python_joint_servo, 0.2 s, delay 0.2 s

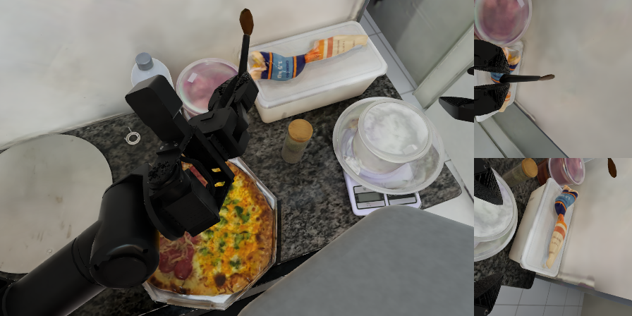R joints 3 -34 -45 -141 22 81 96, 377 -438 252, 75 31 -58, 38 -92 0, 92. L joints -49 40 -56 -135 100 5 57, 479 -61 305, 78 -57 -26, -37 -75 55, 13. Camera 151 62 754, 39 -14 -91, -33 -94 0
right.servo_j([0.053, -0.589, -0.783, -2.469, 0.391, 1.422, 1.679])
right.gripper.move(0.092)
left.servo_j([-0.849, 0.700, -0.975, -2.349, 1.739, 0.092, 0.996])
left.gripper.move(0.013)

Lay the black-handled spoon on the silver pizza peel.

left.servo_j([-0.537, 0.885, -0.700, -2.514, 1.694, -0.192, 1.093])
left.gripper.move(0.000)
